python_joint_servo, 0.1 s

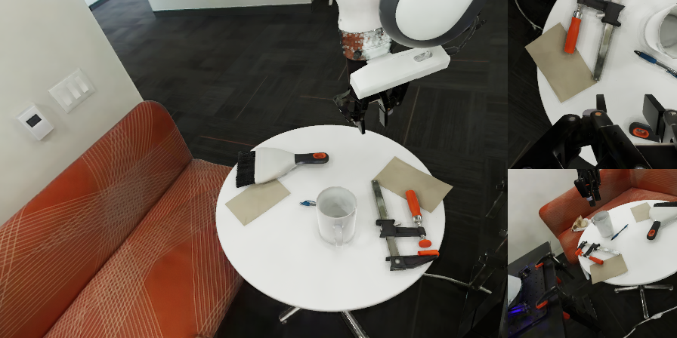R joints -1 7 5 -132 -4 134 54, 493 33 262, -11 -4 -99, 73 67 -11, 42. Camera 362 531 699, 49 -49 -72, -82 -53 -20
arm.servo_j([-0.011, 0.120, 0.092, -2.306, -0.062, 2.332, 0.936])
arm.gripper.move(0.042)

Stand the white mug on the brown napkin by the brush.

arm.servo_j([0.027, 0.218, 0.102, -2.248, -0.056, 2.382, 1.103])
